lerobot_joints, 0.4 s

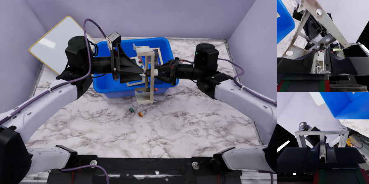R joints 20 87 55 11 -54 107, 304 -22 252, 22 95 -22, -60 -4 -80, 15. L joints -20 82 54 24 63 -78, 270 32 297, 12 -99 -4, -15 -6 99, 49. Camera -24 32 715, 47 0 -89, 1 -100 1
{"right_j1.pos": 20.5, "right_j2.pos": 86.8, "right_j3.pos": 54.7, "right_j4.pos": 10.6, "right_j5.pos": -54.2, "right_j6.pos": 106.7, "right_grip.pos": 17, "left_j1.pos": -20.5, "left_j2.pos": 81.6, "left_j3.pos": 54.5, "left_j4.pos": 23.7, "left_j5.pos": 62.9, "left_j6.pos": -78.2, "left_grip.pos": 54}

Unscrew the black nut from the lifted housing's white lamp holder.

{"right_j1.pos": 20.5, "right_j2.pos": 86.8, "right_j3.pos": 54.7, "right_j4.pos": 10.8, "right_j5.pos": -54.2, "right_j6.pos": 106.7, "right_grip.pos": 0, "left_j1.pos": -21.8, "left_j2.pos": 76.3, "left_j3.pos": 58.7, "left_j4.pos": 15.0, "left_j5.pos": 61.9, "left_j6.pos": -23.7, "left_grip.pos": 55}
